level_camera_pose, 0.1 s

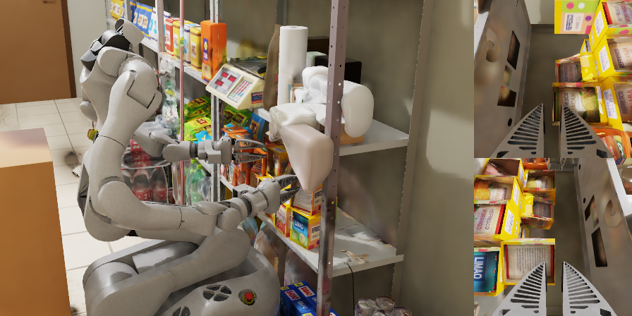R 188 690 1650, 69 0 72, 0 -100 0, 29. L 94 687 1959, 100 -1 -3, 1 100 -2, 30. Camera 915, 0 34 94, 100 0 0
R547672663569500572500400500029 L523672740600499497501600498030

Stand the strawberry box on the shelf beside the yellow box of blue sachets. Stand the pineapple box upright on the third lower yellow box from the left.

L524672740600499497501600500030
